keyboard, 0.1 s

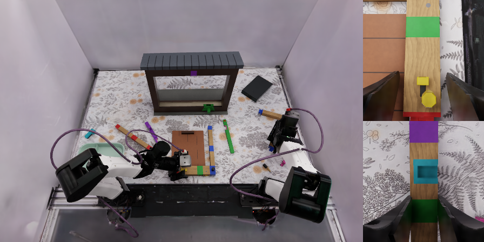R 429 895 441, 35 72 60, 87 0 -50, 30. L 1 920 295, 86 50 1, 0 1 -100, 58. Camera 949, -2 86 51, 100 2 0

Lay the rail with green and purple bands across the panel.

R> x30 L> x1
